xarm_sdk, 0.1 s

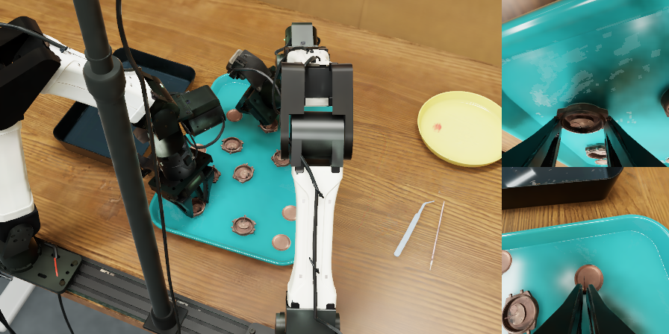R 431 29 44, 4 68 -73, 100 -10 -3, 2. L 205 27 21, -10 -29 -95, 97 -26 -2, 37. Camera -343 -303 999, 55 22 -81, 38 -93 0
right.set_servo_cartesian([430.6, 29.3, 43.7, -177.8, -43.1, 83.0])
right.set_gripper_position(20)
left.set_servo_cartesian([205.4, 26.8, 21.4, -178.9, 18.0, 75.5])
left.set_gripper_position(333)

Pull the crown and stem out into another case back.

right.set_servo_cartesian([434.1, 33.8, 27.3, -178.0, -41.7, 83.7])
right.set_gripper_position(0)
left.set_servo_cartesian([205.4, 27.1, 20.8, -178.9, 17.9, 75.6])
left.set_gripper_position(231)
